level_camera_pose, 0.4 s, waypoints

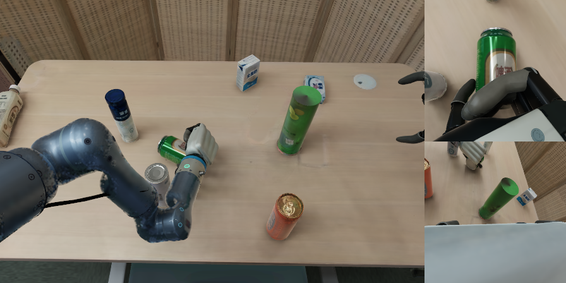R 371 432 383, -71 58 40, 12 -45 88, 104, tips -23 66 135, -33 160 136, -38 86 86, -49 82 73, -63 83 57. L -68 666 430, -40 89 22, 49 1 87, 65, tips -2 83 130, 10 143 143, 18 81 83, 34 79 73, 50 85 61. Camera 704, 0 81 58, 100 0 0
R593608346429558540512455588104t500500500i500500500m500500500r500500500l500500500 L483666358460589522549501587065t500500500i500500500m500500500r500500500l500500500

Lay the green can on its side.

L483667358460589523550500587018i500499500
